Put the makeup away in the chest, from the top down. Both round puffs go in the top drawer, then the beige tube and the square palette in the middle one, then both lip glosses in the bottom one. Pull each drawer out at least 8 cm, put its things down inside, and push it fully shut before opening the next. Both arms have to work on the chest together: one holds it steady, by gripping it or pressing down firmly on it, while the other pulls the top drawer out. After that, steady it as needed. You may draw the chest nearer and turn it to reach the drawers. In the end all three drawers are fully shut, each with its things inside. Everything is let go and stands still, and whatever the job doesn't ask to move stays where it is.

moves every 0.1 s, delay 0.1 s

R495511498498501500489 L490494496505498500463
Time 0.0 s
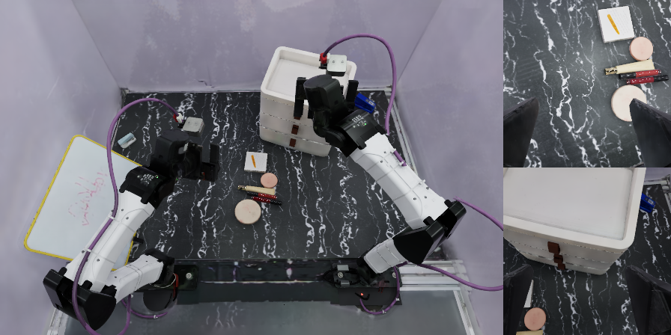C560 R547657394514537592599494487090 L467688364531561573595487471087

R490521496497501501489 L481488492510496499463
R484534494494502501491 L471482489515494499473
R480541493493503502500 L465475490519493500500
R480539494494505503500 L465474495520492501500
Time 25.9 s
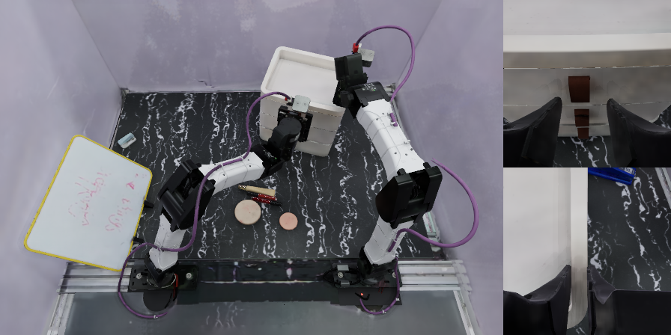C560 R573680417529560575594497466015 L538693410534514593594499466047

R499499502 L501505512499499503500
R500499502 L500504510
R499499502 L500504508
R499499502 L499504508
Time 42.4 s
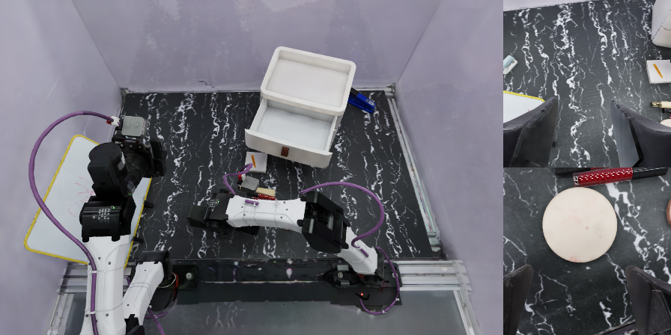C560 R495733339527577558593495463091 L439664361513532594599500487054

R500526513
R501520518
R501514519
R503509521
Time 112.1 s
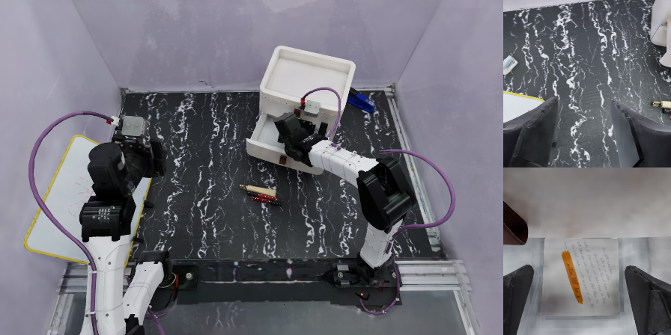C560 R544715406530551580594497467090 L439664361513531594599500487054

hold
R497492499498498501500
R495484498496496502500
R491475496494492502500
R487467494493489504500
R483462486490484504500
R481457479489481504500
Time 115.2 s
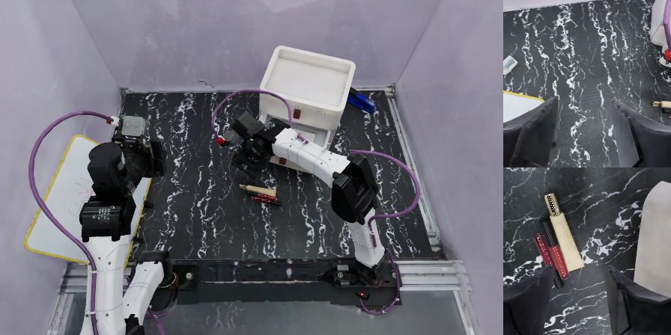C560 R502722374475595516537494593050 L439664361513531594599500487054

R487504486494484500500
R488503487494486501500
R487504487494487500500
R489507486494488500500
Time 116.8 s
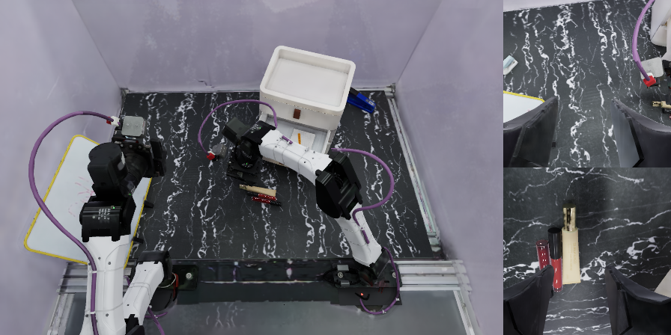C560 R497727371475597505516499599050 L439664361513531594599500487054

R500501498
R502501500
R502501500
R502501501
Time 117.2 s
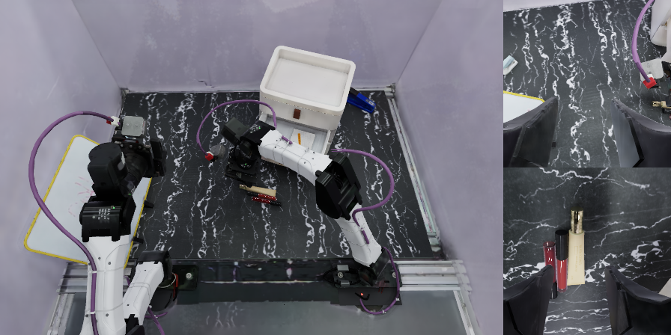C560 R497727370474597504516500599050 L439664361513531594599500487054

R502501501
R502501501
R502501501
R502501501
R502501501
R502501501
R502501501
R502501500
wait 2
R499498502
R499497502
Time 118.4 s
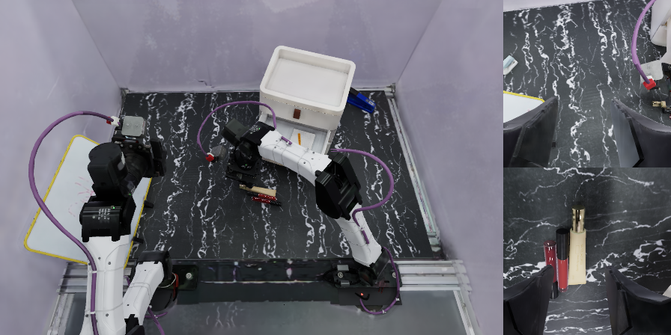C560 R498728370475597503516501599050 L439664361513531594599500487054

R499497502
R500507502501501500478
R500517502501503500478
R500524502500503500484
R499525502
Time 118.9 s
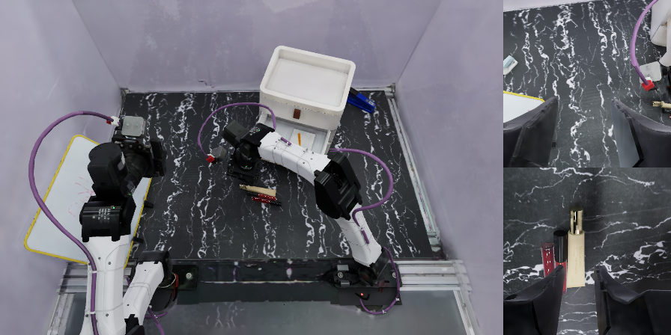C560 R499732370477597503517501599029 L439664361513531594599500487054

R496520504501502502500
R496515503
R497514502
R497513502
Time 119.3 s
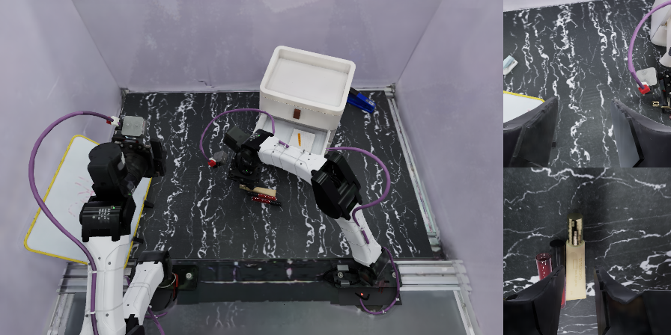C560 R498736370476597504517500598029 L439664361513531594599500487054

R498513501
R498514501
R499515500
R499515501
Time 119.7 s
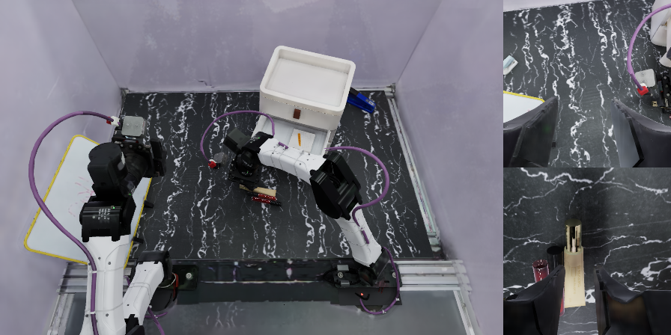C560 R498738370475597505517499598029 L439664361513531594599500487054

R500515500
R500512500
R499512500
R499512500
R499512500
R499511500
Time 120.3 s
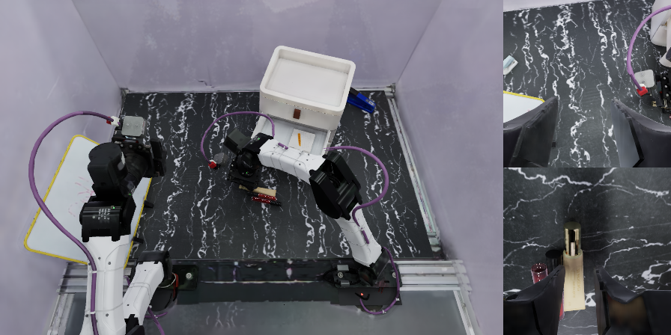C560 R498739370475597505518499598029 L439664361513531594599500487054

R500511500
R500511500
R500511500
R500511500
R500510501
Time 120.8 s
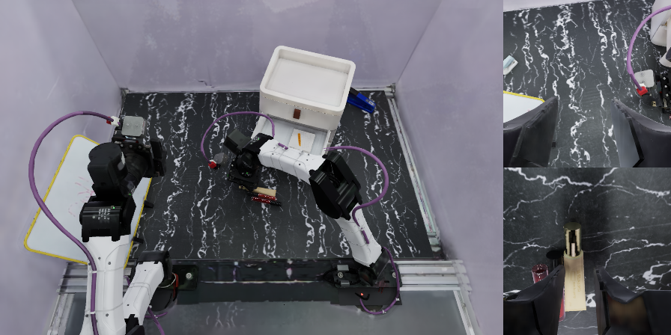C560 R498739370474597505519500598029 L439664361513531594599500487054

R500510501
R500510501
R500510501
R500510501
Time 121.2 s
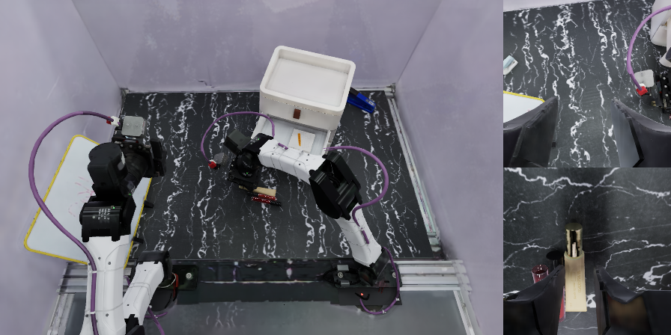C560 R497741370474596505519500598029 L439664361513531594599500487054

R502504499
R501496499
R501497499
R501495501500500500495
R502494503500500500495
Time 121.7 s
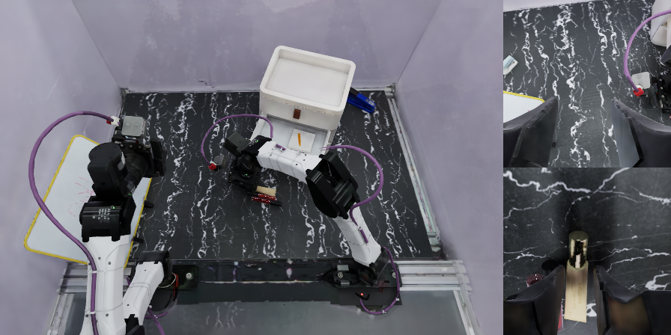C560 R497743371475597505519500598026 L439664361513531594599500487054

R502493504500500500494
R502493504
R502495503499499500505
R501496502499499500506
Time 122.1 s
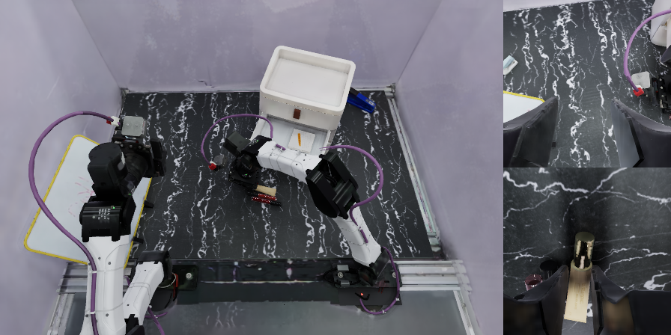C560 R497743371475597505519499598023 L439664361513531594599500487054

R501496502499499500505
R501497502
R501497502
R501497502
R501497502
R501497502
R501497502
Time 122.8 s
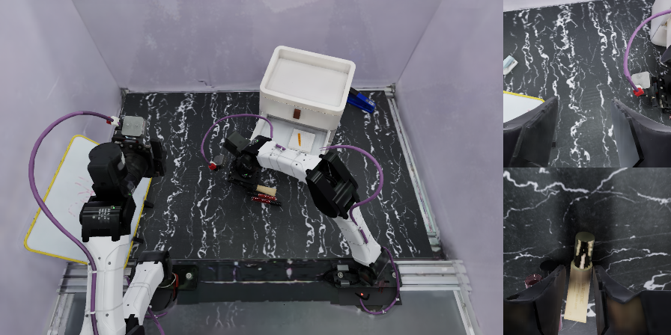C560 R497743371475597505518499598027 L439664361513531594599500487054

R501497502
R501497501
R501497500
R500498499
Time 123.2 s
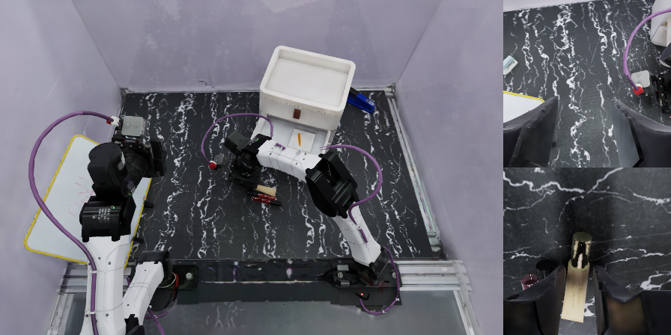C560 R498743372476597505518500598028 L439664361513531594599500487054

R500498498
R499498498
R499498499
R499498499
R499498499
R499498499
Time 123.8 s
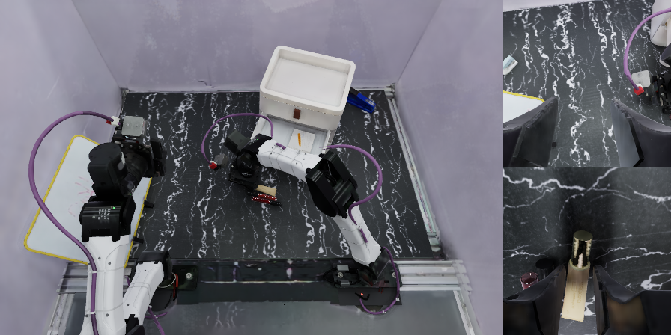C560 R498743371476597504518500598028 L439664361513531594599500487054

R499498499
R499498500
R499498500
R499498499
R499498500
R499498500
R499498500
R499498499
R499498500
R499498500
R499498500500500501480
R499498500501500501480
R499498500501500500486
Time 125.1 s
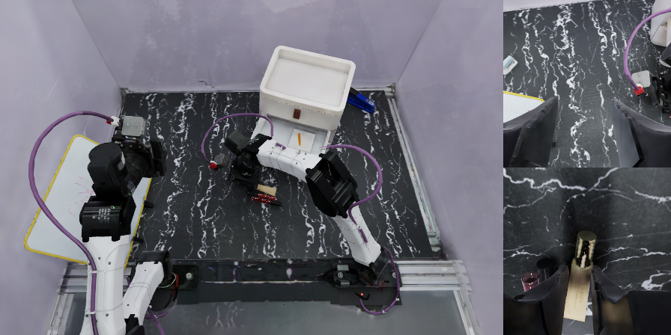C560 R498743371475597504518501598020 L439664361513531594599500487054

R500498501501500500490
R500499501501501500490
R500499501501501500490
R500486500
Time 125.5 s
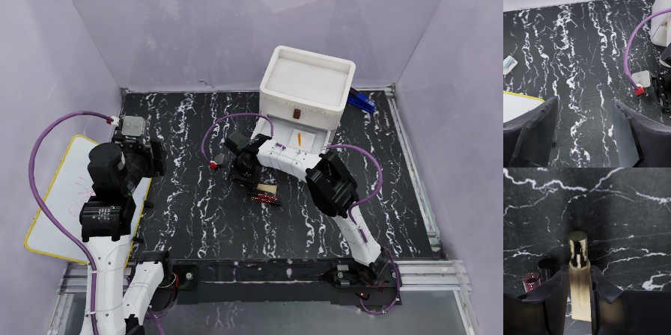C560 R498743371475597504518501598019 L439664361513531594599500487054

R500474499
R502453497503502500490
R503434496506503501490
R510420497508504501490
R516414498509505501490
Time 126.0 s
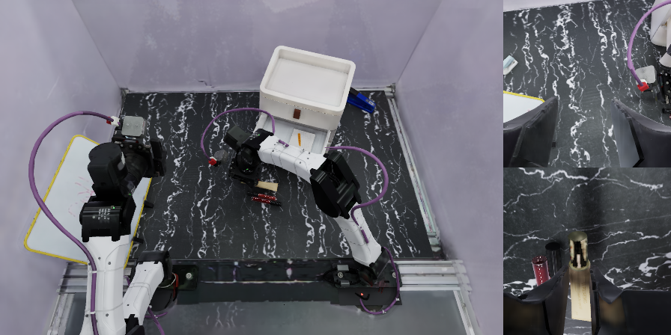C560 R499731371475597506520499598019 L439664361513531594599500487054

R522419501508505500490
R528428504506505499490
R534437509505505498490
R539442515504505498490
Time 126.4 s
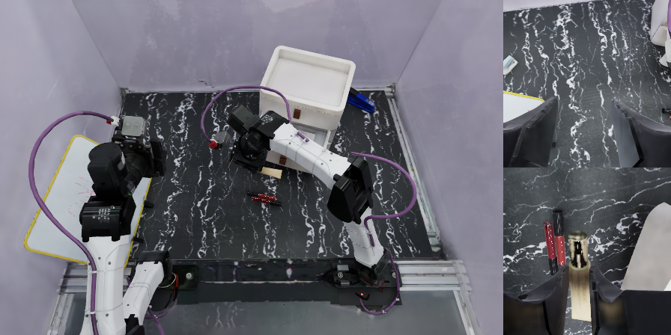C560 R503705372471594515524493597019 L439664361513531594599500487054

R543451523504505499490
R543457527504503500490
R541475530503500501490
R537488531501498501490
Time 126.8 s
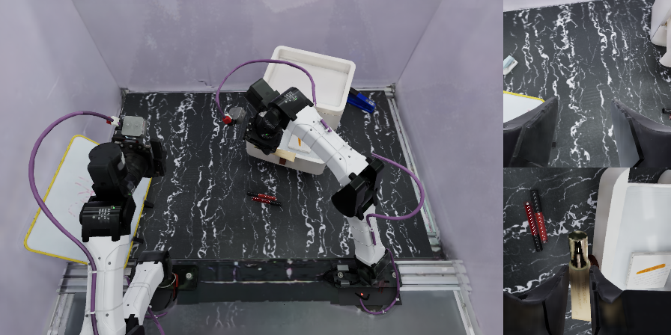C560 R513691381469592522531488594019 L439664361513531594599500487054

R525501525500497501490
R520507526499496502490
R515514530498496504490
R512523531496496504490
